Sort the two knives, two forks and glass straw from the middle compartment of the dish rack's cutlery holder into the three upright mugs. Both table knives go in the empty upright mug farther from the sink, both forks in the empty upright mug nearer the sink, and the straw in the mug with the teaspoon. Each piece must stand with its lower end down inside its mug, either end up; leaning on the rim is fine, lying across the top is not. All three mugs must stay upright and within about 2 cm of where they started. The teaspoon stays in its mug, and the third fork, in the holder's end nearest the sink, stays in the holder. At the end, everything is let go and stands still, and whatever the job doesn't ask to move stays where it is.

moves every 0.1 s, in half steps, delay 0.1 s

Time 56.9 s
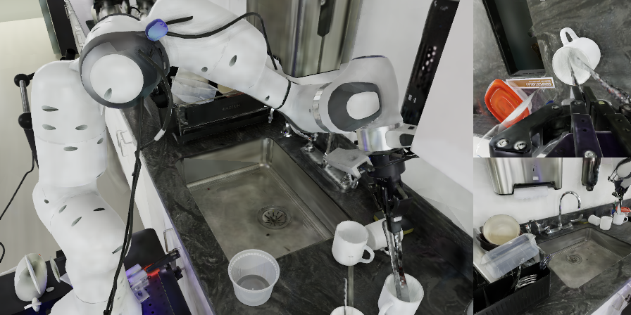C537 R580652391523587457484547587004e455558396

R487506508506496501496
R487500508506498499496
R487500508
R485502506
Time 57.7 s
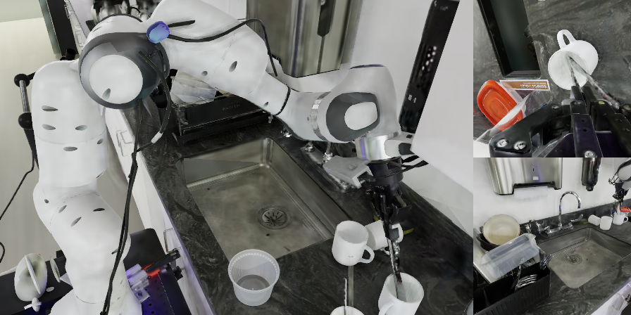C537 R579653391524588459482545587004e454557395

R493502505
R499502504
hold
R504500501
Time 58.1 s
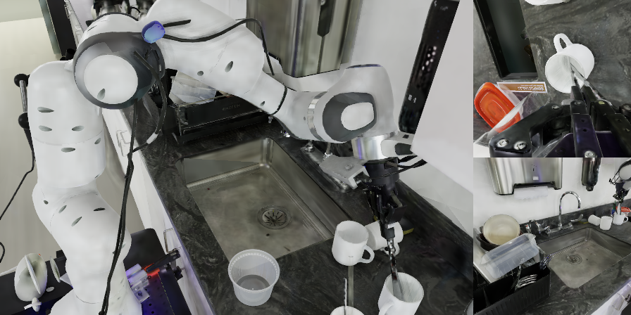C537 R578653392524589460482544588004e453557394

R504500499
R504500499
R504500499
R504500499
R504500499
R504500499
R504500499
R504500499498500500535
R504500499498500500535
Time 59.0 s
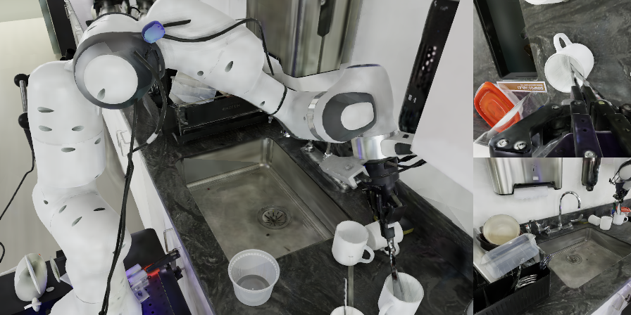C537 R578653392524589460482544588006e453557394

R504500499498500500533
R504498497498500500523
R495474511498500500514
R489450522500500500506
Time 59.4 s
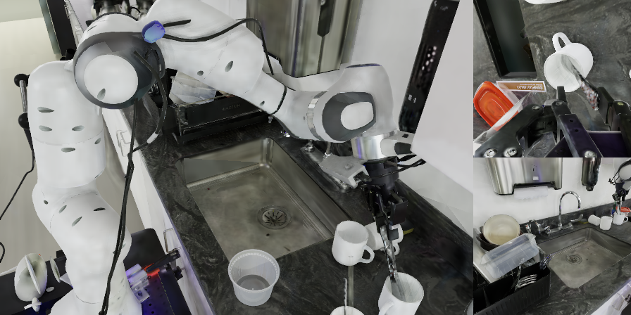C537 R578653392524589460482544588039e453557394

R469444544502496502500
R447446559506494503500
R430454568508492503500
R421468571510490503500
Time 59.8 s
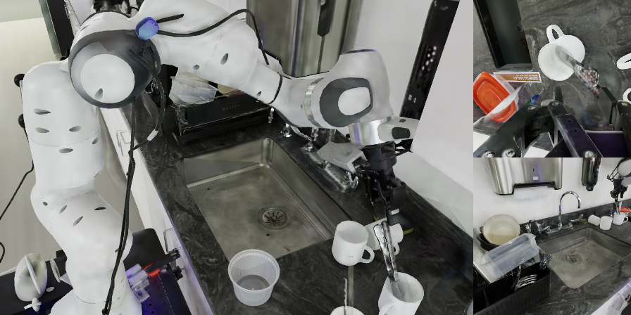C537 R577646401527589463478543588039e450556393

R410484570512490502500
R406492569513490504500
R420496549510494503500
R422490551510492503500
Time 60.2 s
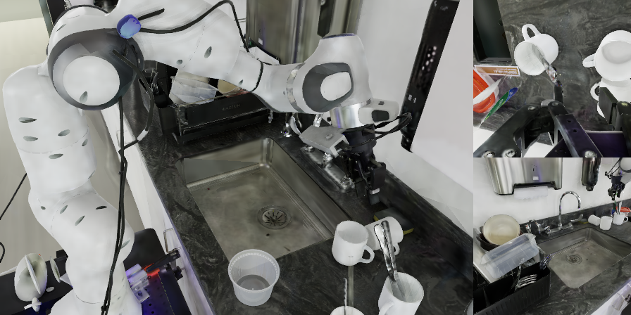C537 R568644413529591470472537588039e444554389

R422482553512492500500
R421478559512490500500
R430478550510494501500
R421458559512492500500
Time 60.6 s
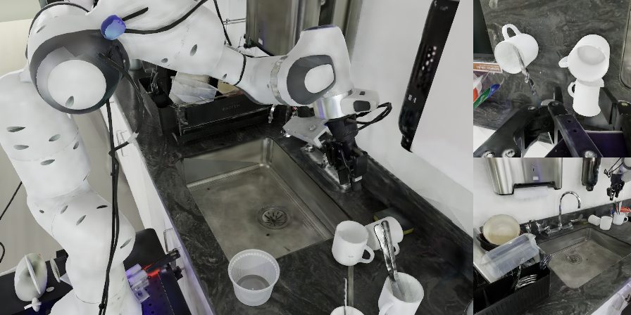C537 R561642421530592476467533588039e439552385

R412440570514490502500
R424448552512492502500
R439464526508496503500
R458484500
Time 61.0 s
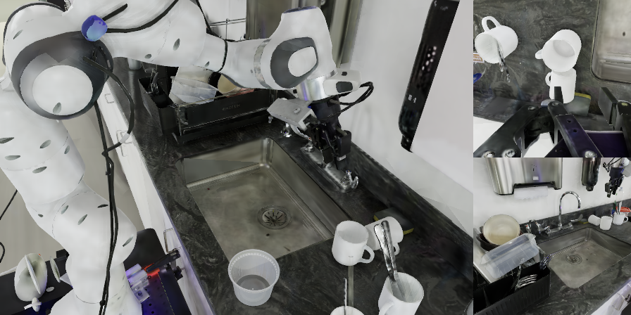C537 R554634431533593484462528588039e434552381

R468500488
R472504489499504504500
R474504489499504504500
R479500493
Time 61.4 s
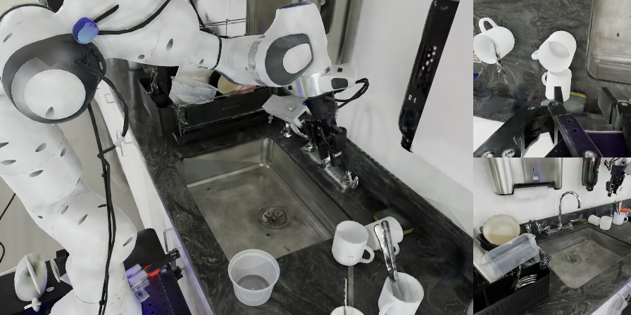C537 R552634431532594484462528588039e432552378

R485496496
R492496497
R496496499
hold
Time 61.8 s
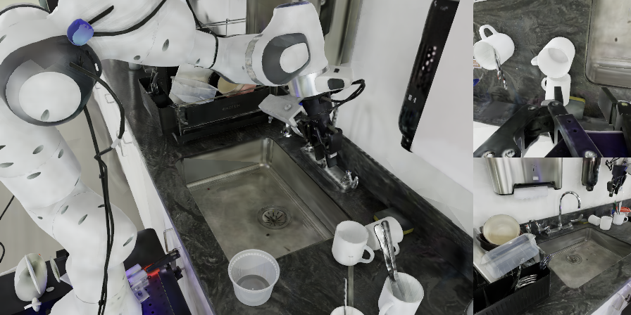C537 R549634430531594484462527589039e431552377

hold
R504502497
R506502497
R506502497
R506500499
R504500499
R504500501
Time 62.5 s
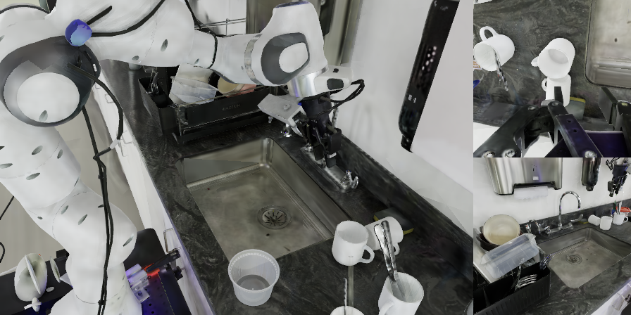C537 R549634430531594484463527589039e431552378

R504500501
R498498549502490498500e508500515
R471494675505466495500e518500544
R403490852515430494500e528502587
R410494816514438496500e529502583
R439500716508458499500e527504567
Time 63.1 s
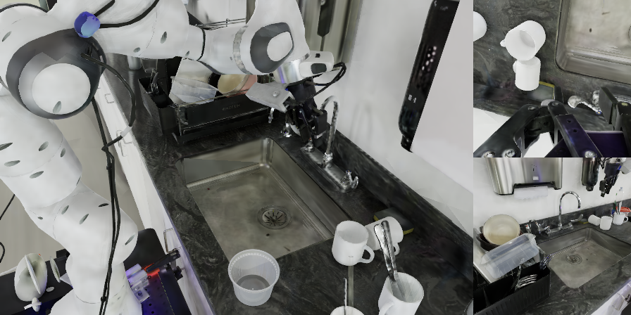C537 R537632464535594497444524579039e432552382

R371506791514440500500e524510592
R404500722516452502500e517508570
R247506862525418507500e508516608
R296506775519436506500e507514588
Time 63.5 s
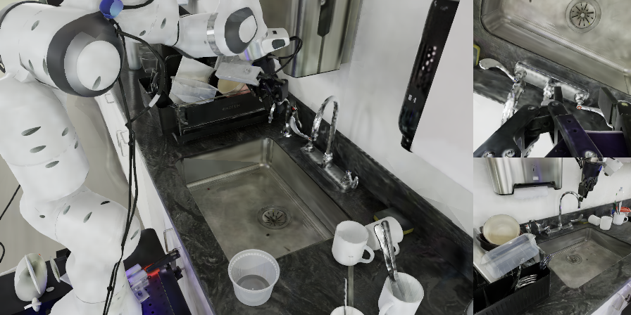C537 R517633499534593511425519564039e433552393

R357504690513454504500e507512566
R241512740519434510500e498520589
R306504683517448510500e497518569
R351502639513462508500e497514555
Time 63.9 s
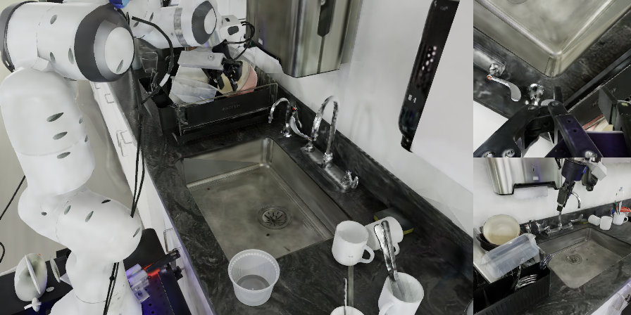C537 R482635532524593528409511541039e432554403

R243506665518446514500e483522573
R309502626515458510500e487518558
R214504640518444516500e477524570
R299504599514460512500e483520555
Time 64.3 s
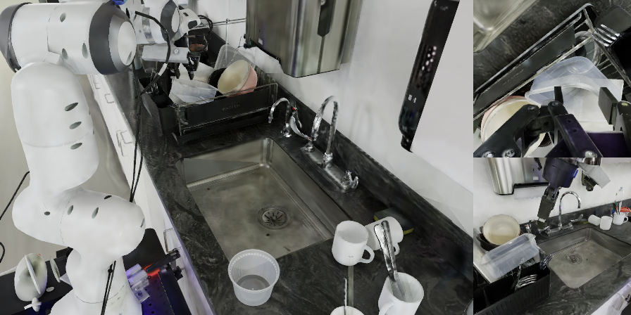C537 R447636550511592537402504520039e429556410

R325500581512466513500e486518548
R410498554509478507500e494514535
R463494539508486503500
R492494529506492501500
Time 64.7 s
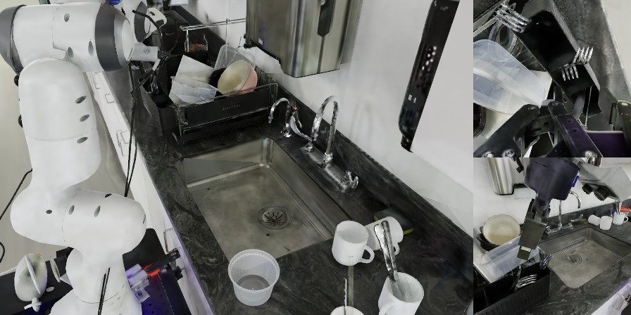C537 R425637557502591541400499508039e427557415

R501494524506494501500
R501494522504494501500
R501494520504494501500
R502496518504496501500
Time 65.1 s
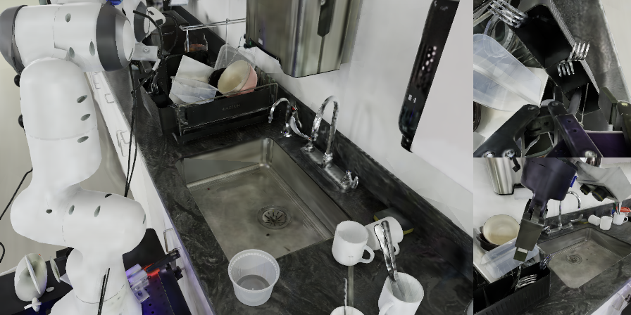C537 R425637558501591542400498507039e427558415

R504498514
R501500508
hold
hold
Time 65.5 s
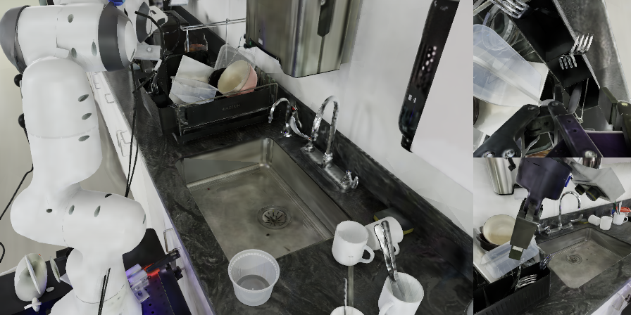C537 R426637560500590543400498505039e428558417

R496498497
R497500496
hold
hold
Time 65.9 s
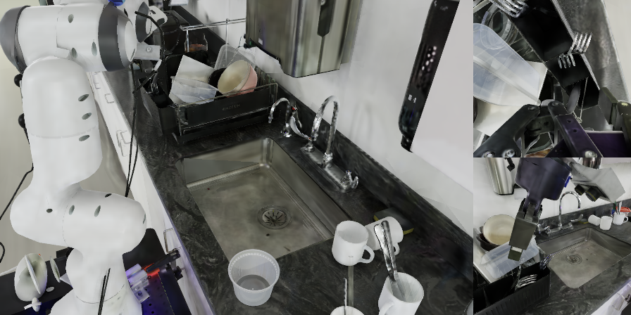C537 R425637560500590543400497505039e428559417

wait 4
R503538506500496500500e504508516
R511610519498488498500e512526549
R513646524498486498500e517536566
R513626522496488501500e516532560
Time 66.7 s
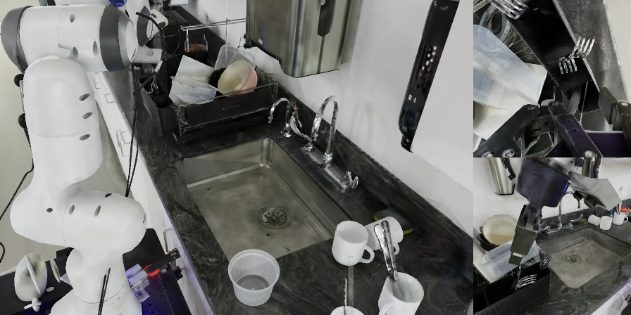C537 R426645561499591542400498502039e428560420

R510578517498494500500
R506528511
R503496506
R500490502
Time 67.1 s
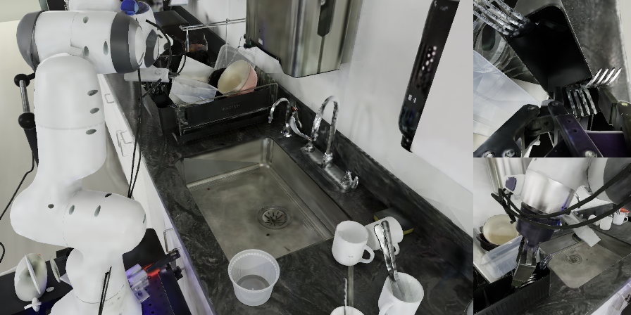C537 R427656563498591542400498500039e429563425

R500492502
R500494500
hold
hold
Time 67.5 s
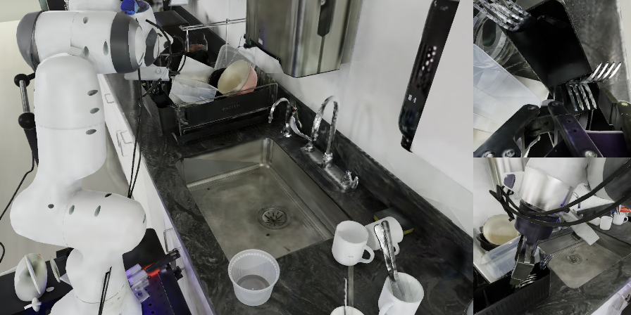C537 R427655564498591542400498499039e429563425

R501500496
R501500496
R501500496
R501500496
R501500496
R499500496
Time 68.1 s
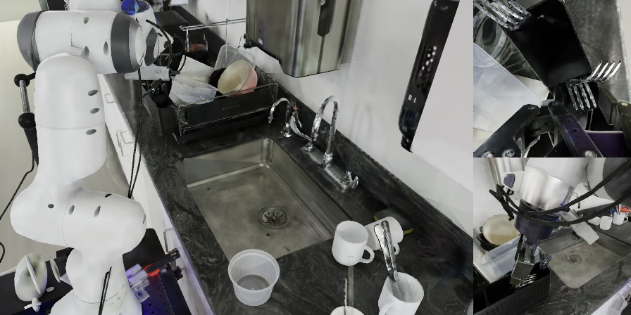C537 R427655563498591542400498499039e430563425

hold
hold
hold
hold
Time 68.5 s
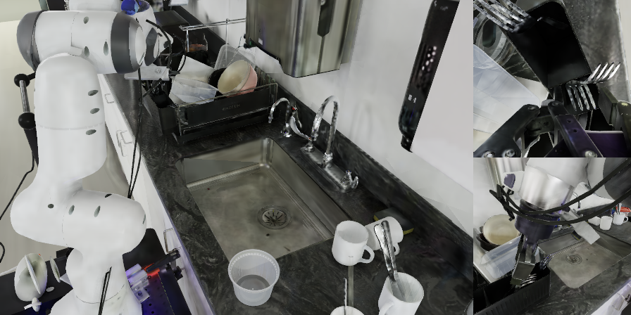C537 R427655563498591542400498499039e430563425

hold
hold
R500502500500500500460
R500502500500500500460
R502502500500500500464
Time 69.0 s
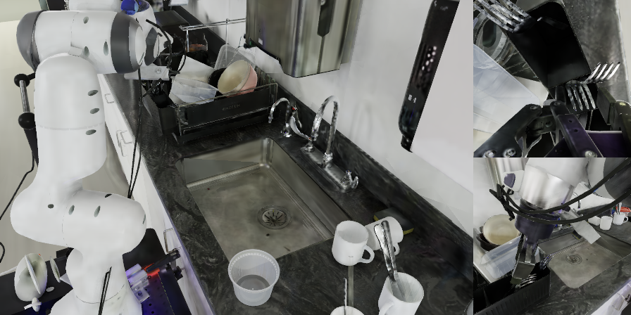C537 R427655563498591542400498499026e430563425

R502502500500500500474
R502502500500500500478
R500502500500500500478
R500474488500500500478
R503448473
R504406453
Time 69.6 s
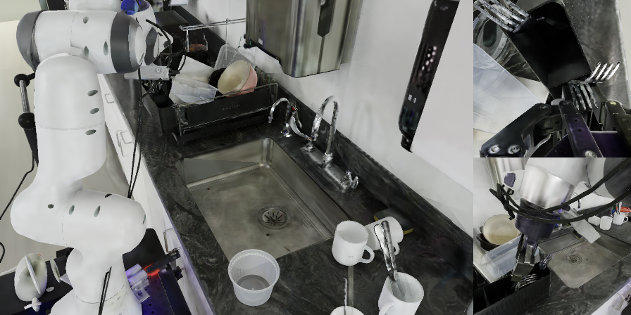C537 R428654563498591541400498499022e429562423

R504372435
R502354421
R501348413
R500352409
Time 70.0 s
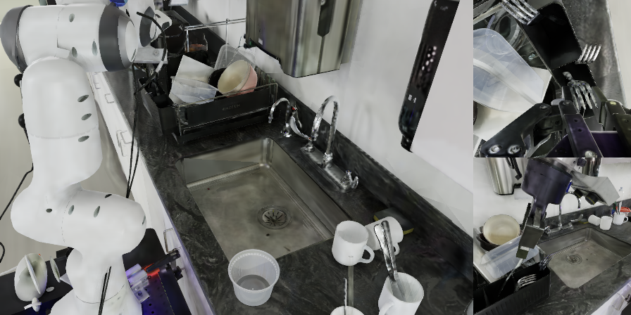C537 R429633555498591541400498499022e428557412

R502358411
R505364413
R505366417
R515396417
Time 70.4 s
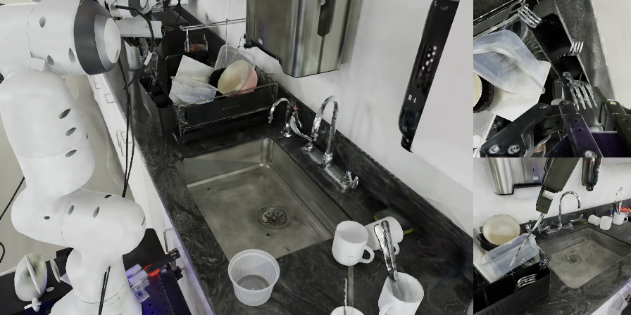C537 R429611542499591541400499499022e425553398

R526424418
R536450419
R530478440
R534494435
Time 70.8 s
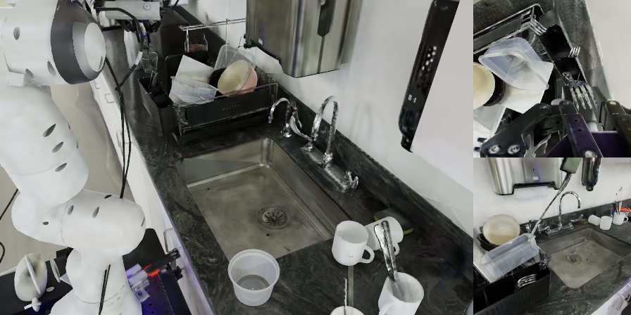C537 R433600531499591541400499499022e423551387

R537504429
R544506418
R537504429
R537494425
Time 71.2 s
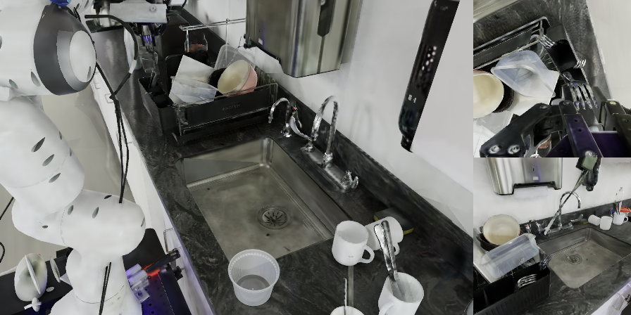C537 R438600522499591540400499499022e422551379

R536486423
R540482418
R534482433
R540462420
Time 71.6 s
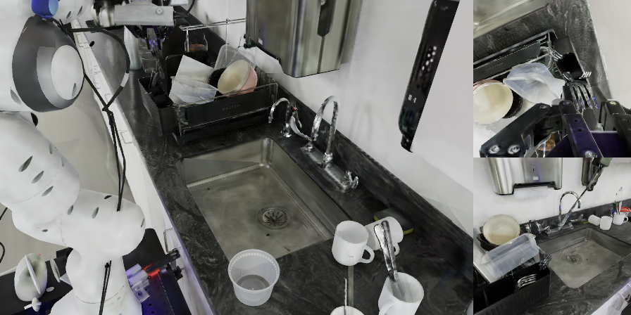C537 R444597511499592540400499499022e420552370

R547442409
R537450429
R525466456
R510486483
